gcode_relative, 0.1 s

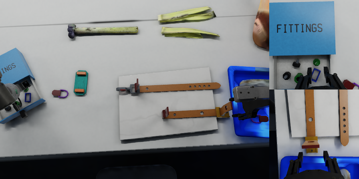R 419 -347 86, 1 43 -90, 100 -1 1, 49. L 538 395 63, 37 20 -91, 49 -87 1, 29. Camera 279 3 850, 28 -2 -96, -6 -100 0

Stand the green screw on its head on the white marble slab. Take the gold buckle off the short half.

T1 G91 G1 X-0.2 Y0.2 Z-3.7 A0.0 B0.0 C0.0 S49.4
T2 G91 G1 X0.0 Y0.0 Z0.0 A0.0 B0.0 C0.0 S30.1
